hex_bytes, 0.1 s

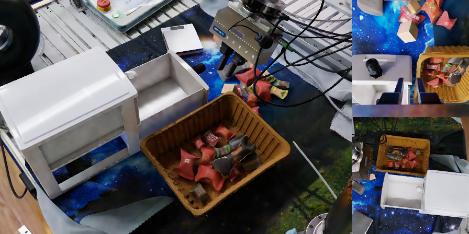R 122 598 601, -35 90 -27, 59 -1 -81, 21. Camera 724, 1 79 61, 100 -1 0

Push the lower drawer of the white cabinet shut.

86775D8088087B7807E77
